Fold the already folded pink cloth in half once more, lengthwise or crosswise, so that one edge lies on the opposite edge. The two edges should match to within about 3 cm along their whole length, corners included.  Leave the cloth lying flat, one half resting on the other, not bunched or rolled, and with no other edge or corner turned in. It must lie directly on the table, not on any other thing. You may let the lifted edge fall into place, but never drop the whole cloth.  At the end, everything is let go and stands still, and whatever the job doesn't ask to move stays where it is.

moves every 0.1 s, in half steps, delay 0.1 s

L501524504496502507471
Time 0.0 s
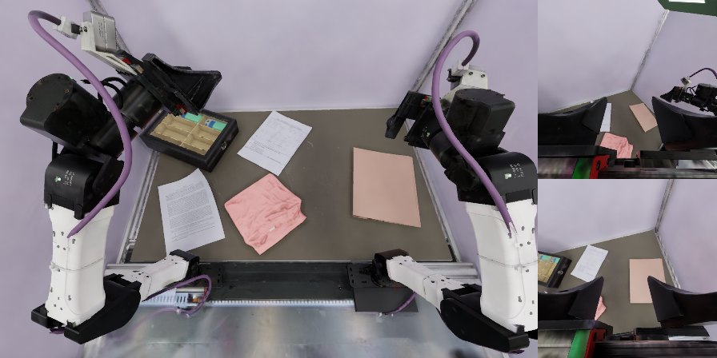C561 R577610348512536592597513482086 L465565342558480579573469439086

L501548507491506511471
L504592513483510522478
L504624513478516532500
L505646511475520541500
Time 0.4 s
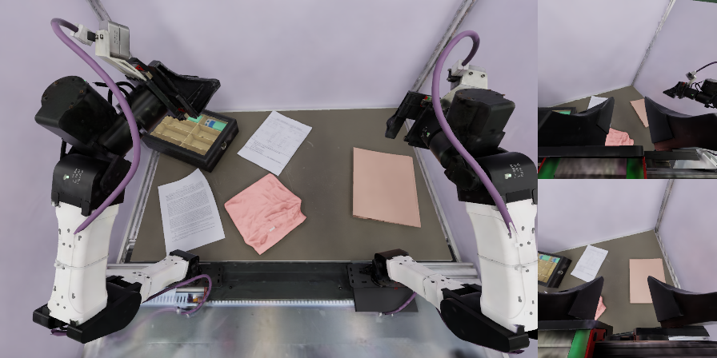C561 R577610348512536592597513482086 L465576345560491579574468440057

L508660509474524545500
L510668507472528546500
L511672506472530546500
L510674507472530546500
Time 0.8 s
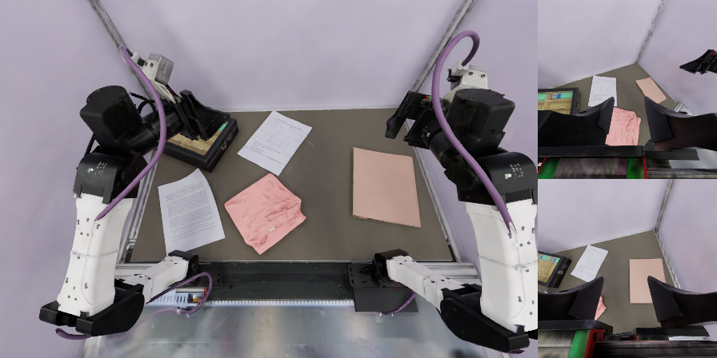C561 R577610348512536592597513482086 L466601348567517573574473438057

L508676509472530546500
L506676509471528548500
L504674507472530546500
L506672506472530546500
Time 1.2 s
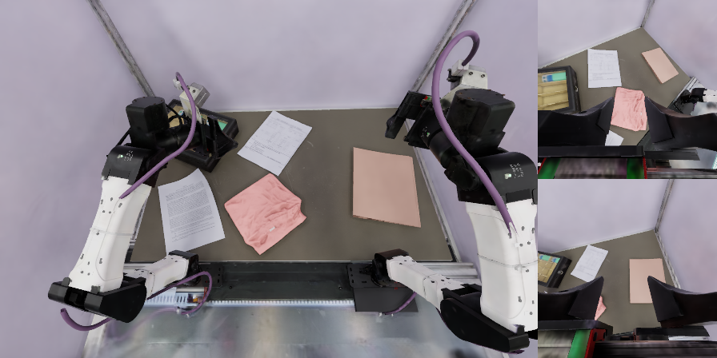C561 R577610348512536592597513482086 L466628351567544560573477435057

L504674504472530546500
L506674503472530546500
L501674504474528548500
L499672504475526546500
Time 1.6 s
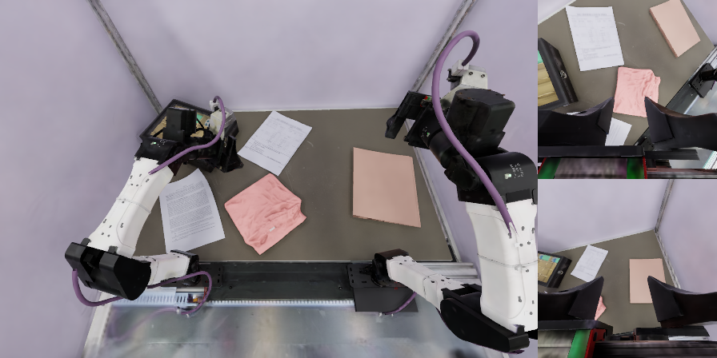C561 R577610348512536592597513482086 L468655352562567541568480430057

L496672504475526546500
L494654503477524542500
L494636506482522536500
L494604506490520530500
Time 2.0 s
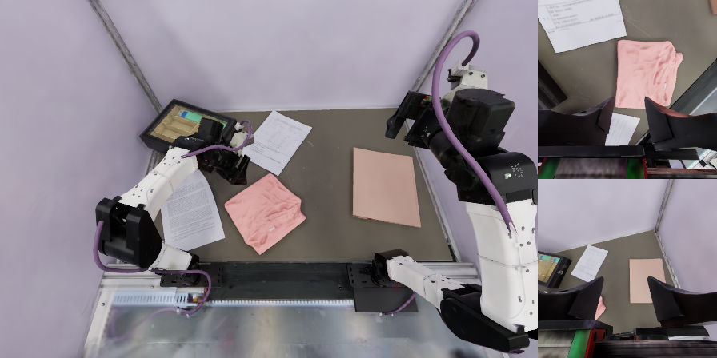C561 R577610348512536592597513482086 L467681352549585521565481426057

L497582506494518523500
L500554506497514517500
L501538504500512511500
L503522503501508507500
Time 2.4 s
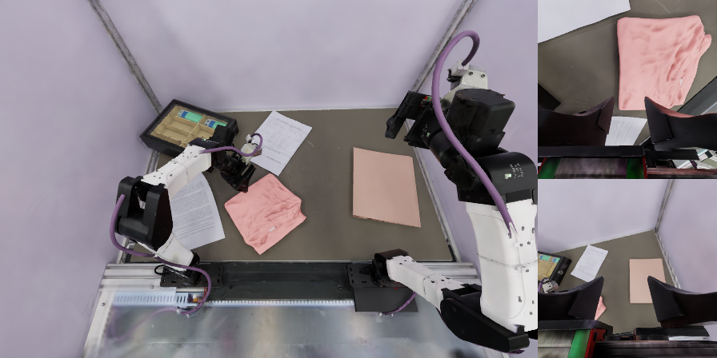C561 R577610348512536592597513482086 L467692352541590514562483424057

L503510503503506503500
L503506500501506501500
L503506497501506501500
L503506497
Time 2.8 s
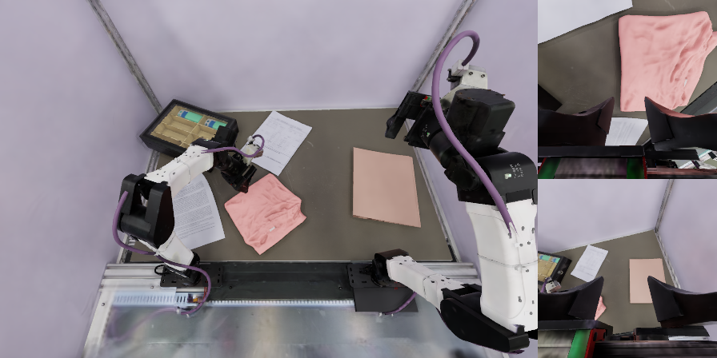C561 R577610348512536592597513482086 L467693353540590515562485423057

L503506497
L503504497
L503504497
hold
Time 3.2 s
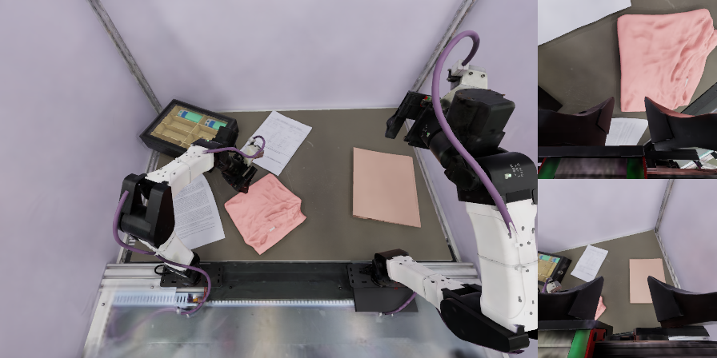C561 R577610348512536592597513482086 L467693353540591514561486422057

hold
hold
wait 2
L504520504
L510540510
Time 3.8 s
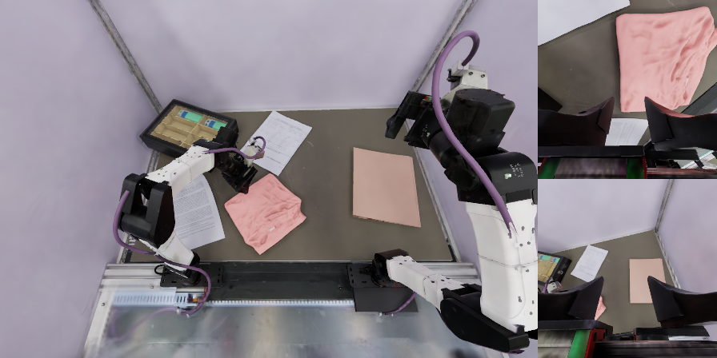C561 R577610348512536592597513482086 L467694353540591514560486421057

L511564512
L511574512
L508564511
L507550516
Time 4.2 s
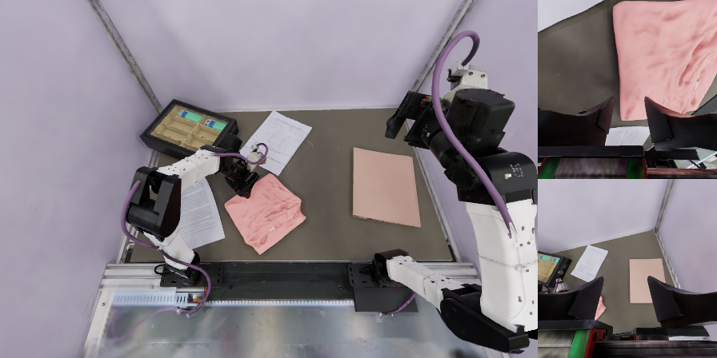C561 R577610348512536592597513482086 L468706352539592511559484421057

L507530519506498497500
L507518519506498497500
L505508514
L505508511
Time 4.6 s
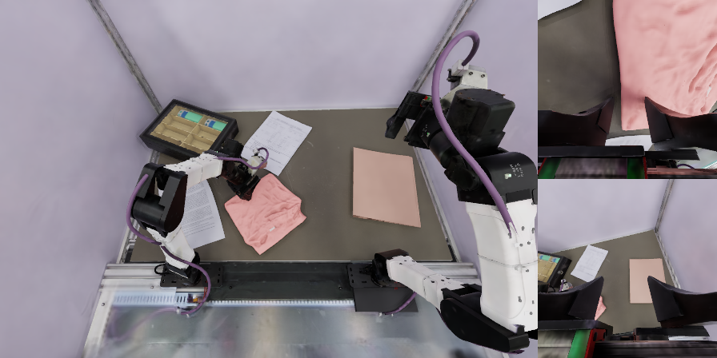C561 R577610348512536592597513482086 L468709353540591512559485421057

L503508509
L503508506
L501508504
L501508504
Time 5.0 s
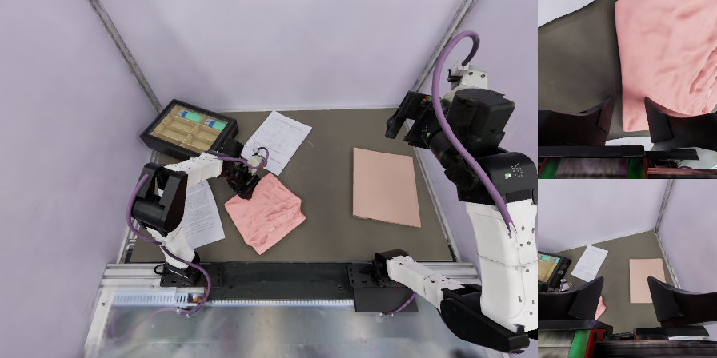C561 R577610348512536592597513482086 L468709354540591513559485421057

L501508504
L501506501
L501506501
L500508500
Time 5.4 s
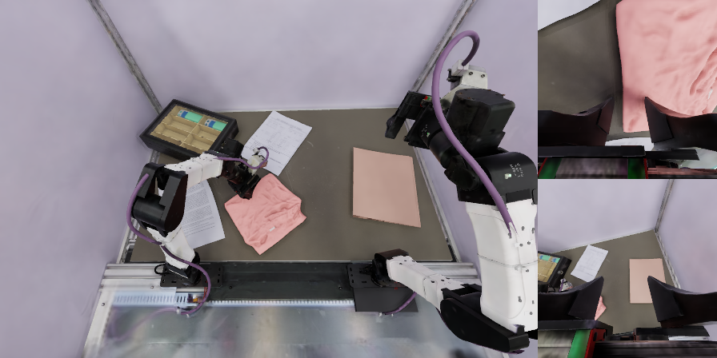C561 R577610348512536592597513482086 L469709354540591514559486421057

L500508500
L500506500
L500506500
L499506499
L499504499499498499460
L499504499497498500460
L497502497499498501460
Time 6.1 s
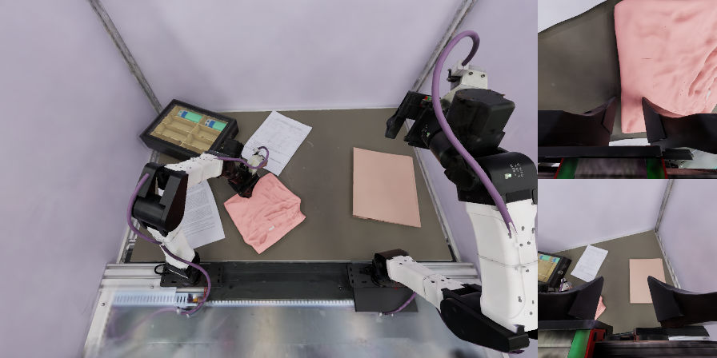C561 R577610348512536592597513482086 L469709355541590515559486421022

L494502491497500503479
L493502487494500503485
L493504484493500501492
L493502484493500501492
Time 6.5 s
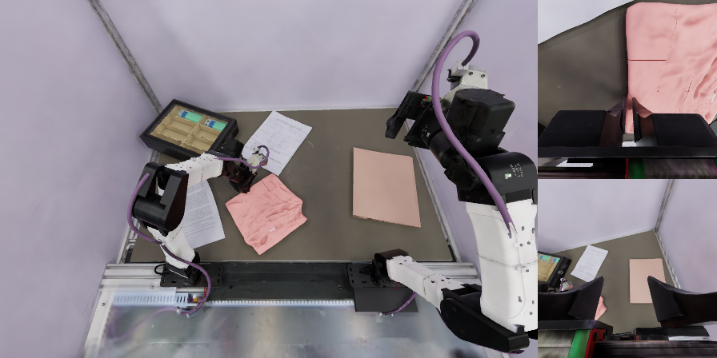C561 R577610348512536592597513482086 L469709356541590516559487421009

L493502484493500501492
L493502484493500501492
L493502484493500501492
L496502487493500501492
L496502487493500501492
L496502487494500503492
L496502487
L496502487
L495502489
L495502489
L496502490
L496502490
L496502490
L496502490
L496502490
L496502490
L496502490
L494474491501500507493
L493448493508500511493
L494402491519500520493
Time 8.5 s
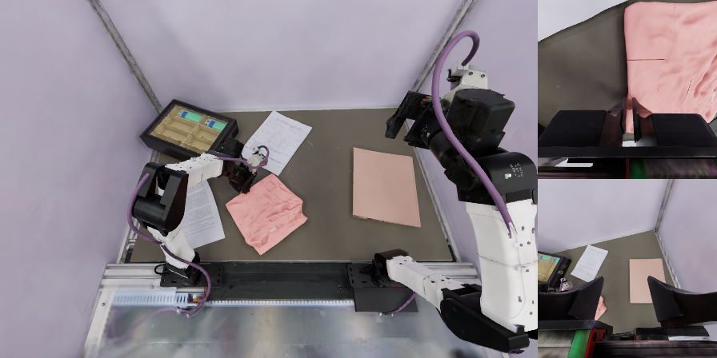C561 R577610348512536592597513482086 L469709354540591514560486421009

L500360503536500526493
L520326512556500529493
L532306519570498530493
L544326502574496531493
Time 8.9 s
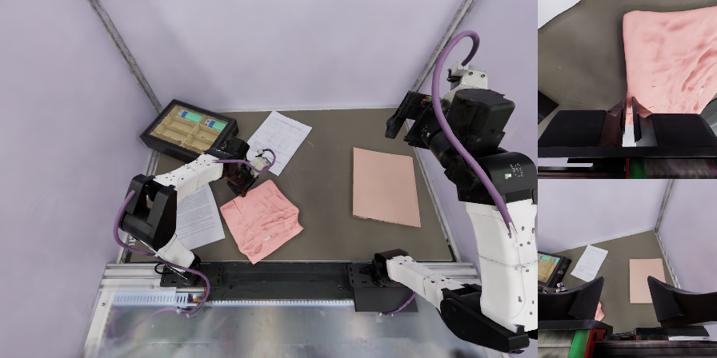C561 R577610348512536592597513482086 L469694347525594521556504417009

L547348485574492531493
L550382474567488527493
L551400473562484521493
L551416475556482509493
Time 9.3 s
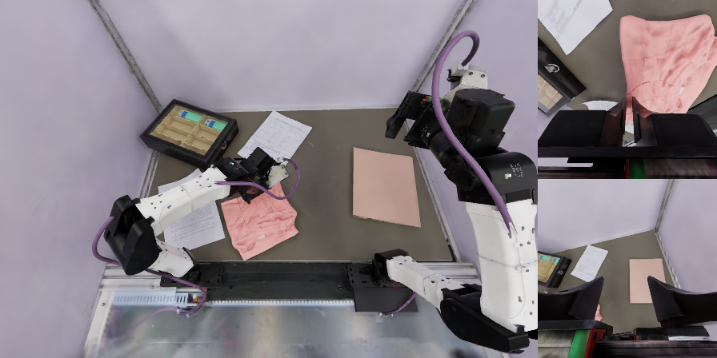C561 R577610348512536592597513482086 L478682337509590542545534417009

L553426477552482502493
L554440478548482498493
L560450478544484497493
L561464477541484494493
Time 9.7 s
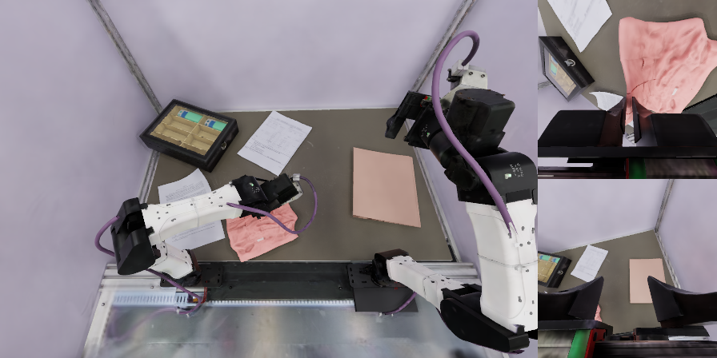C561 R577610348512536592597513482086 L483679328500584555540550424009

L564474474538486491493
L565488476537488487493
L567496477536488485493
L565508479533490485493
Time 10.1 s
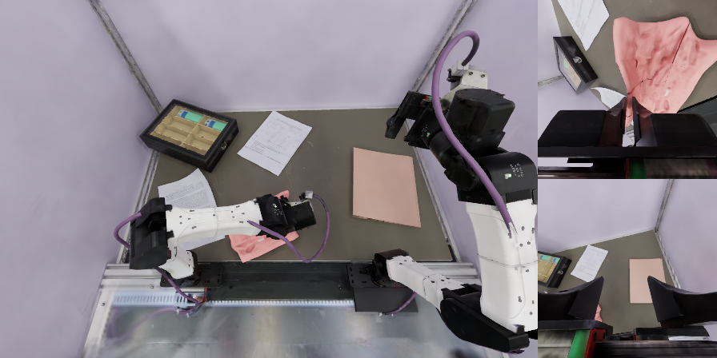C561 R577610348512536592597513482086 L488681321493577563536561429009

L567518480531490484493
L564518483529492481493
L562514487529492481493
L555490500526494475493
